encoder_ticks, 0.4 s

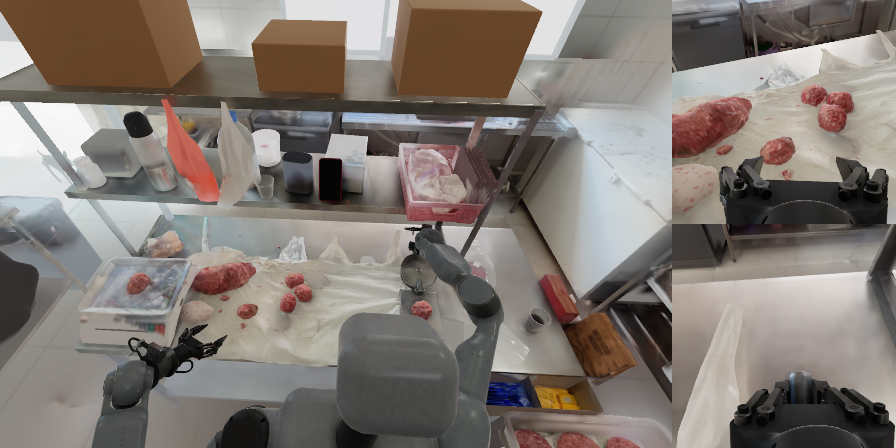R joints 33 63 -94 41 132 -35 17, 821 -309 36, 56 -4 -83, -7 -100 0, 26. L joints 133 -48 -113 -123 -53 34 49, 302 439 192, 76 -33 -56, -40 -92 -1, 83. Camera -116 35 1145, 70 2 -72, 5 -100 1
2420,2765,976,2518,3553,1644,2244,26,3565,1498,766,643,1451,2438,2603,83

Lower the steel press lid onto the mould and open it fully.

2418,2793,914,2476,3594,1636,2205,0,3565,1498,766,643,1451,2438,2603,84
